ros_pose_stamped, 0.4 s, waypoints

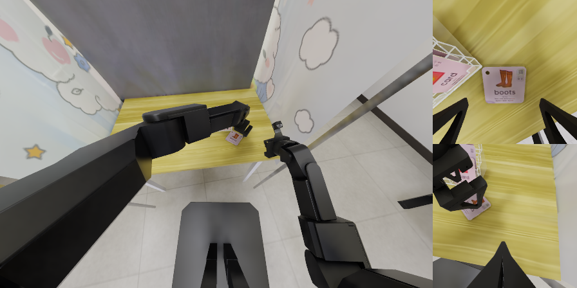R 510 -200 111, 69 21 -69, 30 -95 1, 0. L 608 -76 62, 8 -5 -100, -56 -83 0, 96. Base. Camera 217 23 596, 50 1 -86, 1 -100 -1
right_pose: {position: {x: 0.5097, y: -0.2003, z: 0.1106}, orientation: {x: -0.908, y: -0.142, z: -0.389, w: 0.057}}
right_gripper: {position: 0.0000}
left_pose: {position: {x: 0.6078, y: -0.0759, z: 0.0618}, orientation: {x: 0.956, y: -0.291, z: 0.044, w: 0.014}}
left_gripper: {position: 0.0964}
base: {forward: 0.0000, left: 0.0000, turn_left: 0.000}

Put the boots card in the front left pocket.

right_pose: {position: {x: 0.5098, y: -0.2003, z: 0.1107}, orientation: {x: -0.908, y: -0.142, z: -0.389, w: 0.057}}
left_pose: {position: {x: 0.6135, y: -0.0732, z: 0.0417}, orientation: {x: 0.957, y: -0.285, z: 0.047, w: 0.011}}
left_gripper: {position: 0.0977}
base: {forward: -0.0003, left: 0.0000, turn_left: 0.000}
